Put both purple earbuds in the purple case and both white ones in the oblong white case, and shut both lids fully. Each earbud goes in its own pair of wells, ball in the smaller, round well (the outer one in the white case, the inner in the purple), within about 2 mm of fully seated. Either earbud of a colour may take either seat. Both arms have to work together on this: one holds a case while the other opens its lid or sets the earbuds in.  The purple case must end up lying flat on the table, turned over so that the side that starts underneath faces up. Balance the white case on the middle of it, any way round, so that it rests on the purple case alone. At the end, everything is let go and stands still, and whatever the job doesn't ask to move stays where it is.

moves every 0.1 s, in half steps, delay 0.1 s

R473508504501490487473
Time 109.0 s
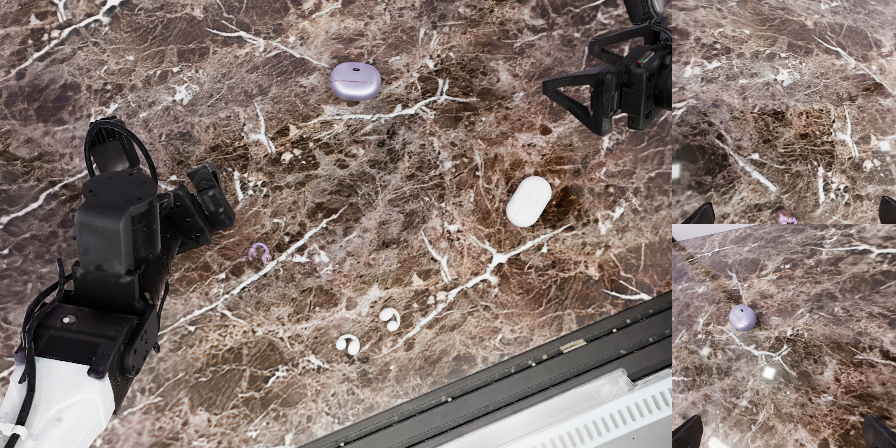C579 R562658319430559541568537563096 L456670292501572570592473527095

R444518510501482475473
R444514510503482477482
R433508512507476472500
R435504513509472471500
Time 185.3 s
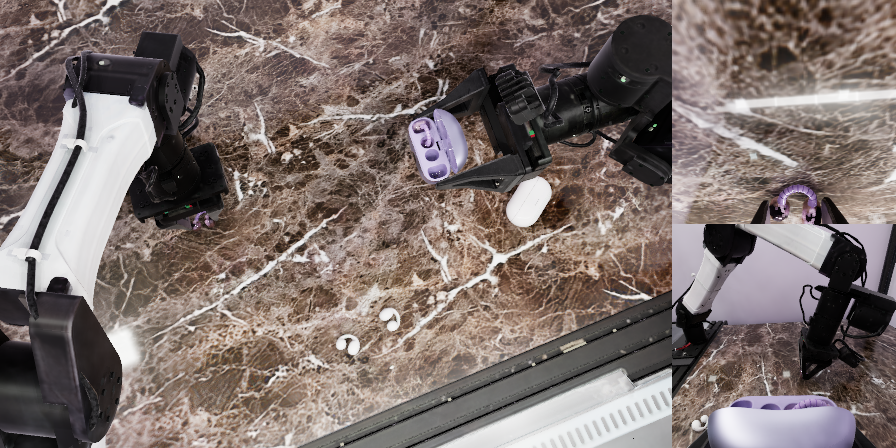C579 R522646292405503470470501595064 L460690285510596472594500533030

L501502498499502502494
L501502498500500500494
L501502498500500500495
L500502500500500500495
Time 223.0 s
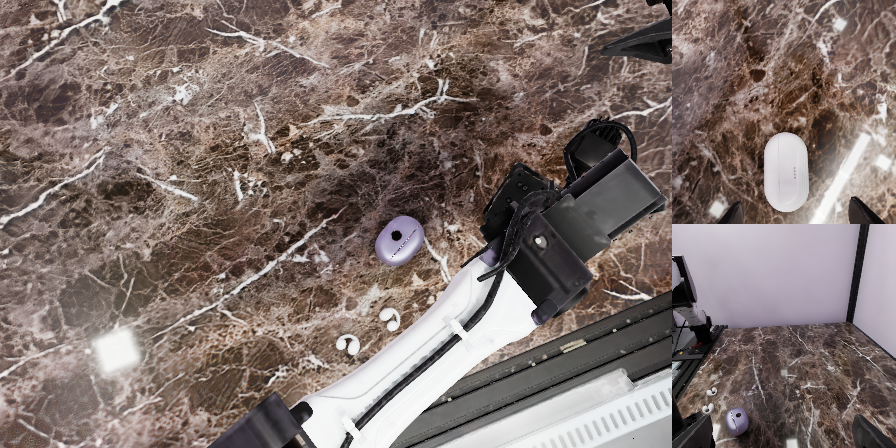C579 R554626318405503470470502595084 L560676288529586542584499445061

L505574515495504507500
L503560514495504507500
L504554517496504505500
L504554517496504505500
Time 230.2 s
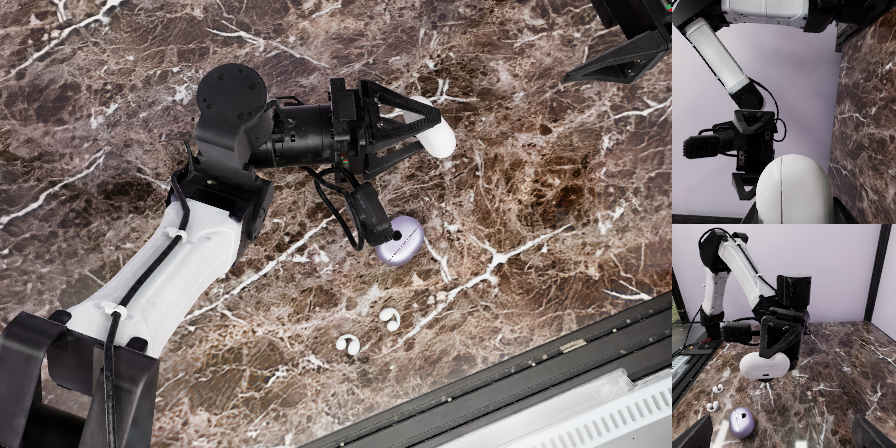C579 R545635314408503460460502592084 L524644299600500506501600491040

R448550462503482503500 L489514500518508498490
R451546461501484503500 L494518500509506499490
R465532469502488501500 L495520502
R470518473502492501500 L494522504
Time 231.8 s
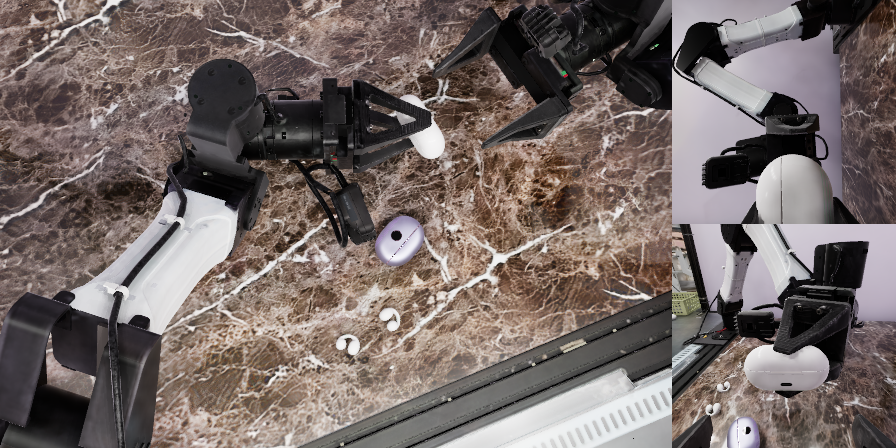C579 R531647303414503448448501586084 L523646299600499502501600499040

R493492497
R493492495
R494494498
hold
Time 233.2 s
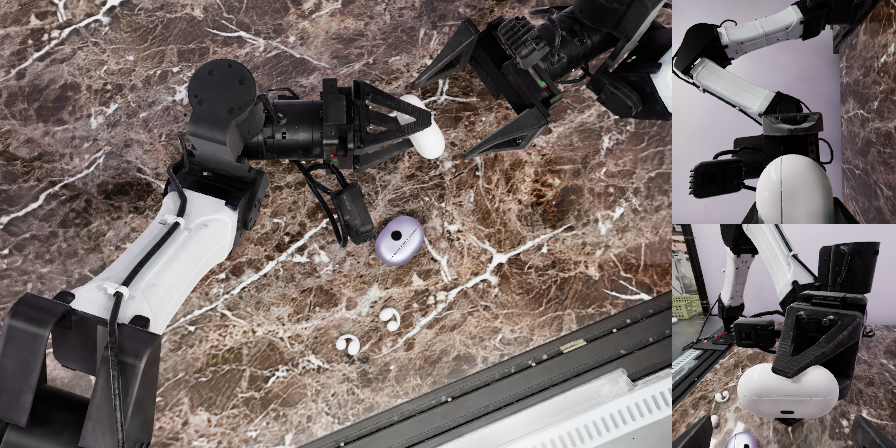C579 R525647300415501447447502585084 L523646299600499502501600499040

R479496494
R484496496
R486496499
R484500496
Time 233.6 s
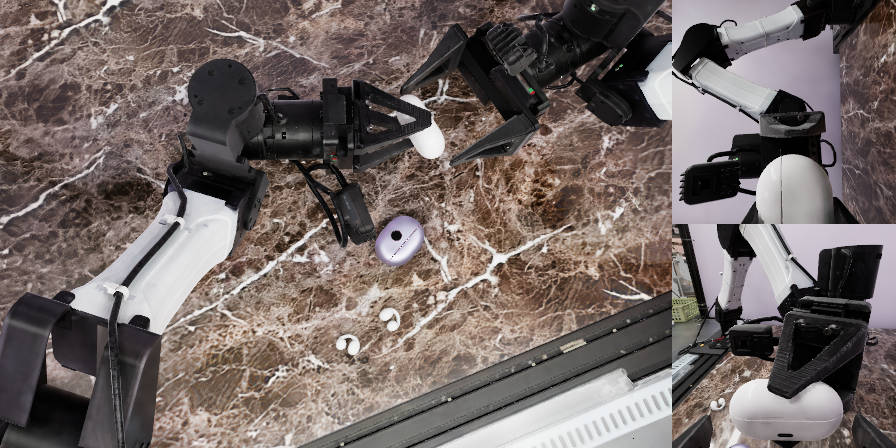C579 R522646298415500448448502585084 L523646299600499502501600499040

R483500493
R485502494
R490502498
R495502502
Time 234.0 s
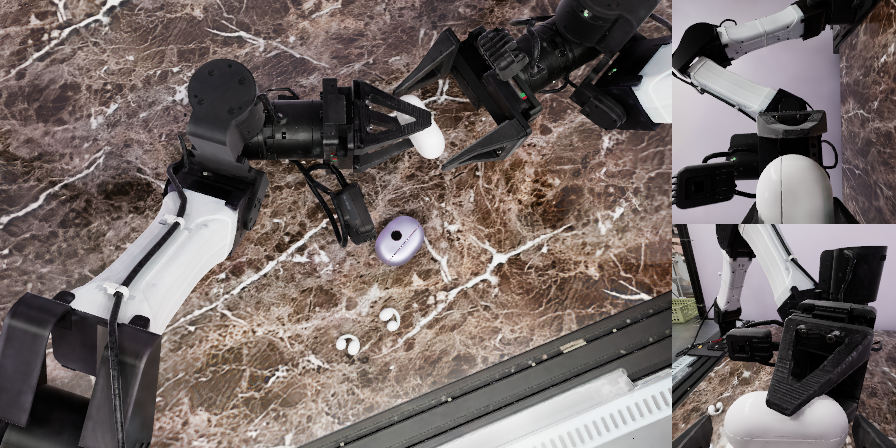C579 R520646297415500448448501585084 L523646299600499502501600499040

R497502503
hold
hold
R497502501500502500493
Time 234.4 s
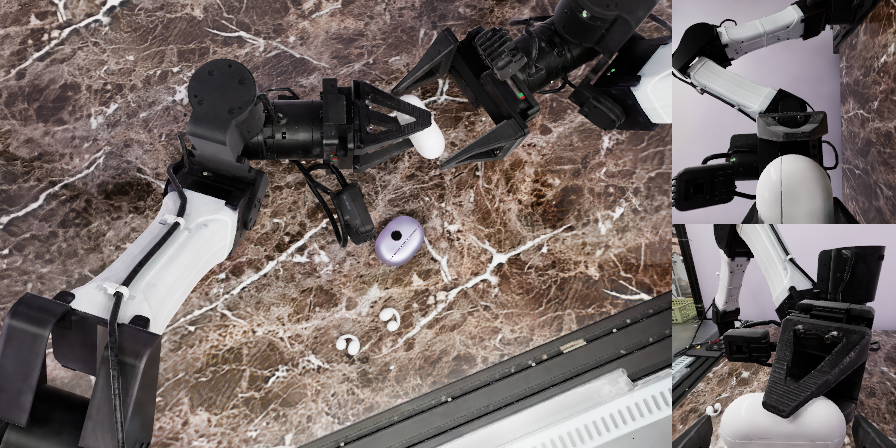C579 R520646298414500448448501586084 L523646299600499502501600499040

R498502499500500500493
R500502500500500500494
hold
hold
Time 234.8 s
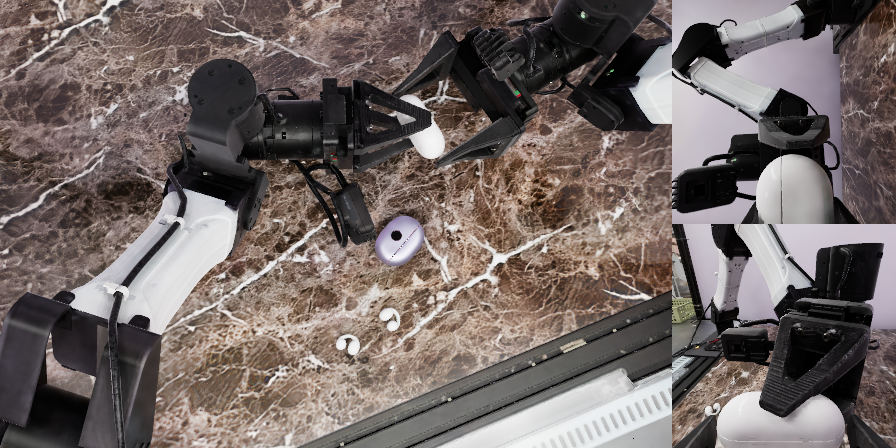C579 R520647298414500449449502586077 L523646299600499502501600499040

hold
R500498500500500500460
R500498500500500500460
R500500500500500500460
R500500500500500500460
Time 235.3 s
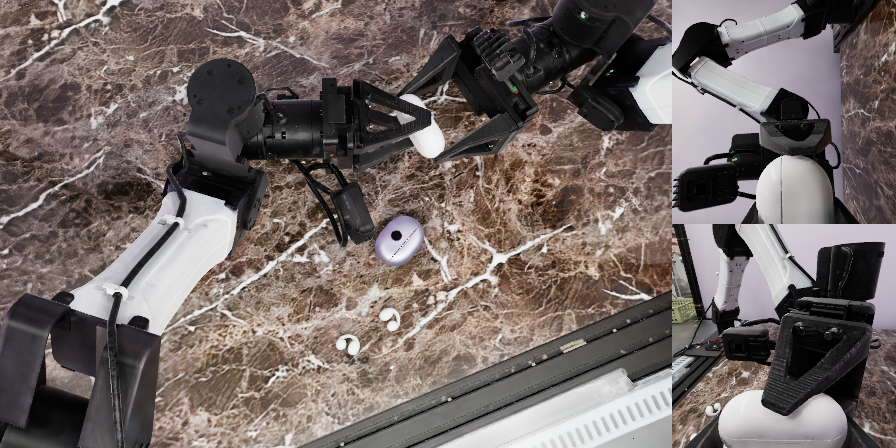C579 R520647297414500448448502586068 L523646299600499503501600499040

R500500500500500500460
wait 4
L500500500500500500518
L500500500500500500518
L500500500500500500517
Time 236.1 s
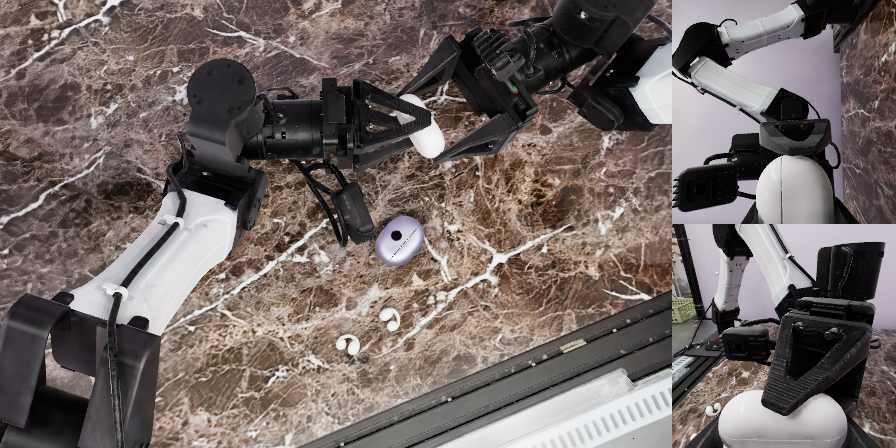C579 R520647297414500448448502586068 L523646299600499503501600499047

hold
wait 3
L483502500
L466504499
L451502500
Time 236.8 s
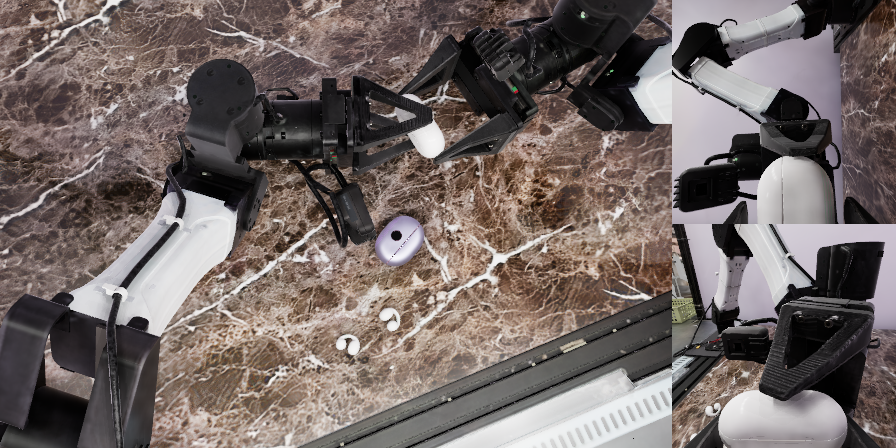C579 R520647297414500448448502586068 L523646299600499503501600498056

L437496501
L452492501468502498500
L472490495432504497500
L490492492401506495500
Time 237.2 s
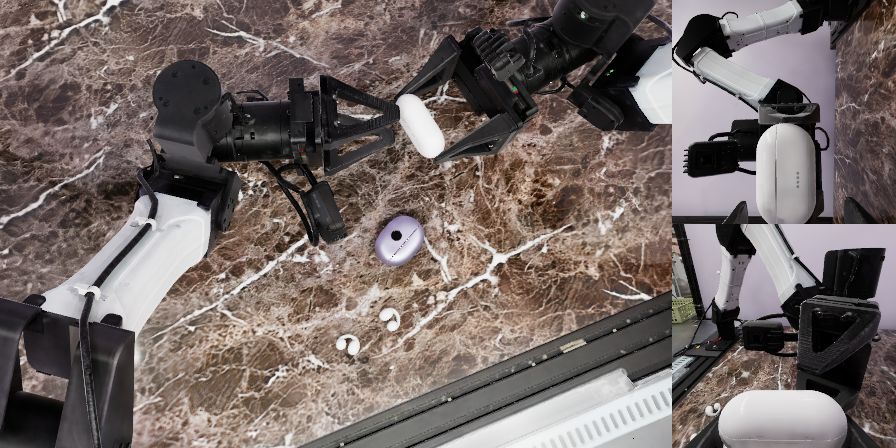C579 R520647297414500448448502586068 L515647300600499505501600491056

L497496490381506496500
L498498493371506494500
L498496495367506495500
L498498495362506495500
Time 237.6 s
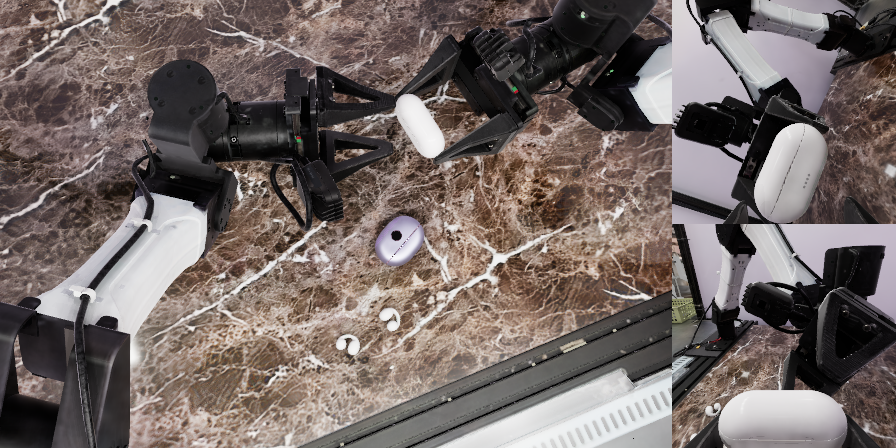C579 R520647297414500448448502586068 L515646299600500505503583444056

L498498495362506495500
L497484492390494495460
L497472490415482498460
L496460490438470504460
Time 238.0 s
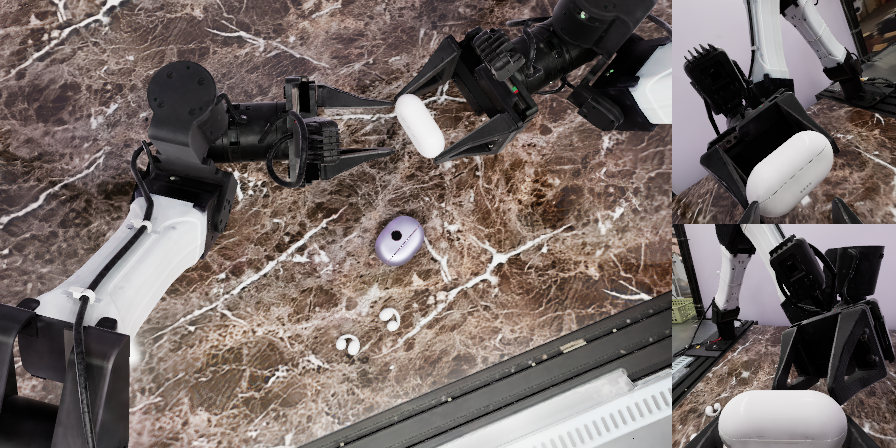C579 R520647297414500448448502586068 L515646298600501505504538408030

L497450497452464507483
L499458502459460512492
L501474503458460514500
L499490502456458519500
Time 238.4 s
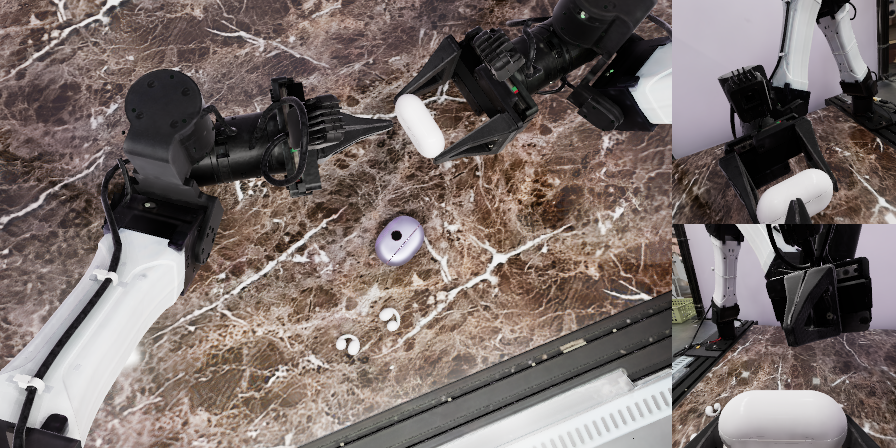C579 R520647297414500448448502586068 L513635296598505520519520404000

L495498502455458521500
L493518502459458522500
L493536502463462522500
L495548507469468520500
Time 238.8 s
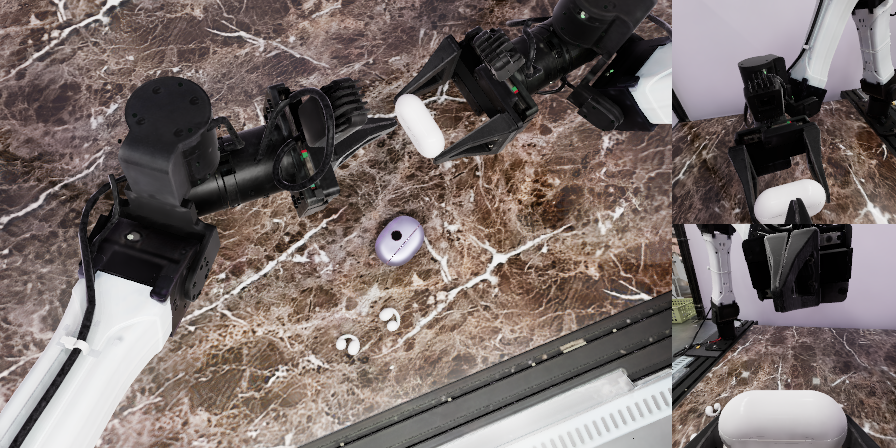C579 R520647297414500448448502586068 L513631294592518535535507407000

L498554510474474518500
L501548513479478515500
L504538512484482513500
L506528511487484512500
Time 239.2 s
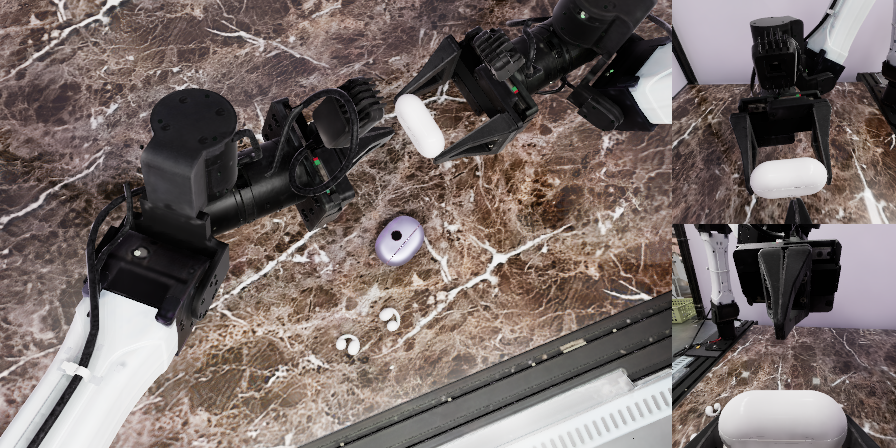C579 R520647297414500448448502586068 L513637294585531543545500411000

L508520512490486509500
L506508511495490507500
L506498513499492502500
L505490515
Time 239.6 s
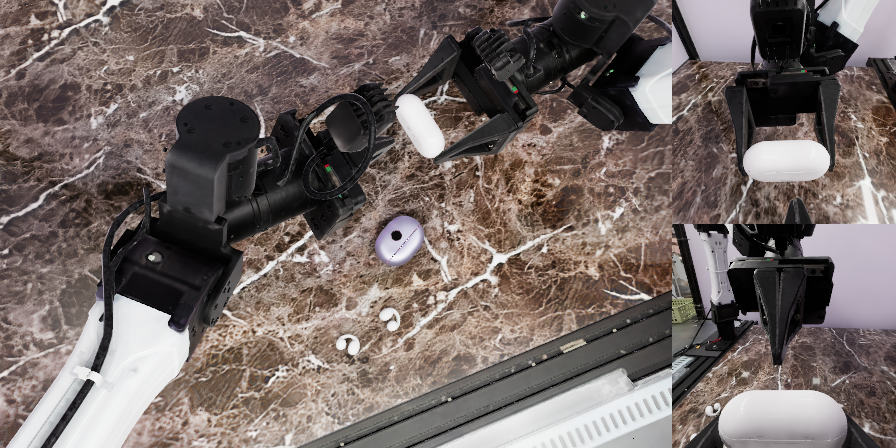C579 R520647297414500448448502586068 L513642294580539545550497414000

L505484515
L508484512
L508482512
L508482512
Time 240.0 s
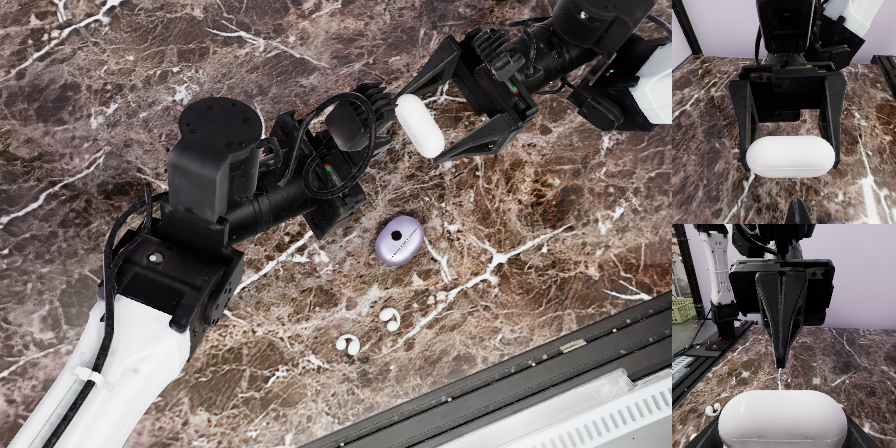C579 R520647297414500448448502586068 L513642294579540546552497414000

L506484511
L505490509
L504498506
L502504505
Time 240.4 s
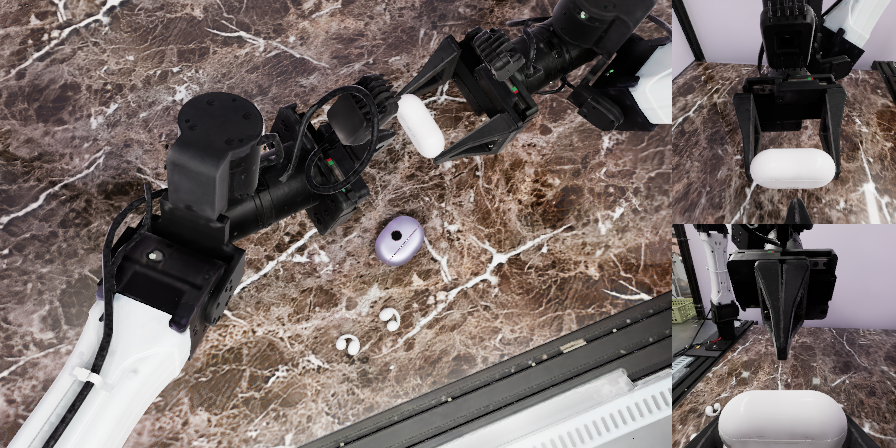C579 R520647297414500448448502586068 L514640295580538547552498415000

L502504505
L501506503
L501508503
L500506500
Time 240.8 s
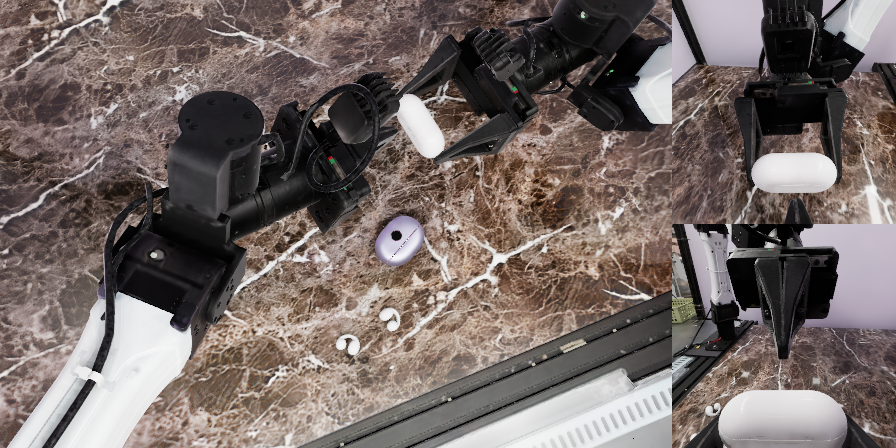C579 R520647297414500448448502586068 L514639295580537548552498415000

L500506500
hold
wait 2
L514508508499502502500
L529514518499504502500
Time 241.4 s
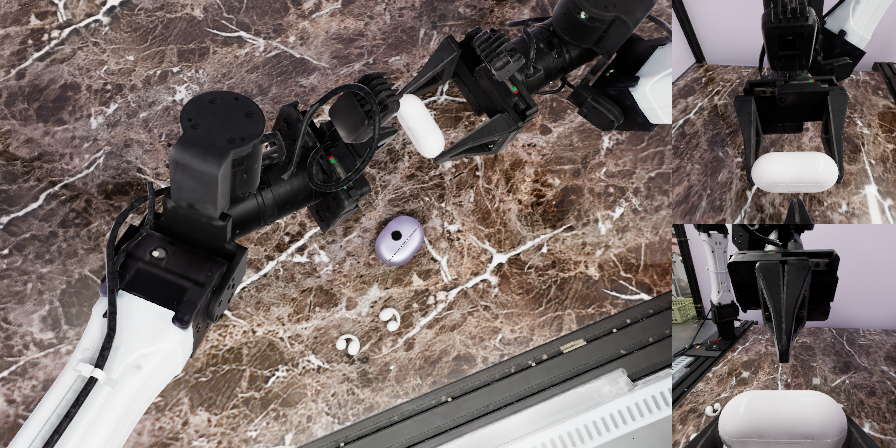C579 R520647297414500448448502586068 L514640296580537547552498415000

L533514520
L528514515
L516506508
L514498508
